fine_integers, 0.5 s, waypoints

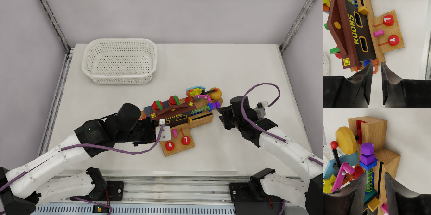R 289 -184 114, 72 2 -70, -66 -29 -69, 33. L 155 82 209, 31 -72 -62, -93 -8 -37, 15. Camera -182 46 958, 50 1 -86, 1 -100 -1
28860,-18369,11374,-20285,14967,-8397,3261,15464,8184,20865,17591,-19107,11853,1497

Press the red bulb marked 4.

25130,-20080,16319,-24856,6928,-9005,3252,9667,4248,11960,12419,-24755,7986,0
